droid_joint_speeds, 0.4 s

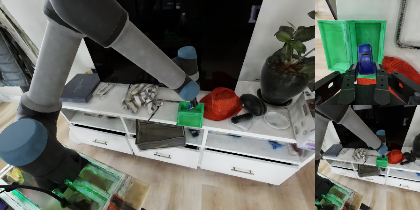R joints -220 -48 100 -149 -96 -142, 573 -341 100, 3 -17 -99, 98 21 -1, 30. Camera -35 -472 692, 61 37 -70, 43 -90 -10

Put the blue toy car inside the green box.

[0.00, 0.03, 0.01, -0.04, 0.00, 0.00, 0.49]
